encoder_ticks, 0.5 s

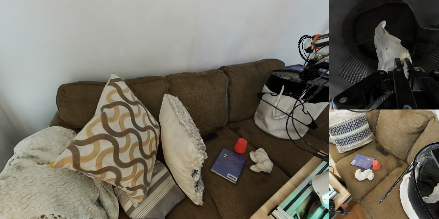R joints -57 56 1 -54 -1 112 -15, 441 -657 432, 1 -2 -100, 66 76 -1, 9. Camera 85 724 881, 68 -45 -58, -52 -85 6
1402,2690,2062,1430,2035,3328,1878,9

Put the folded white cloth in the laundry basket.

1384,2873,2058,1538,2044,3426,1874,0
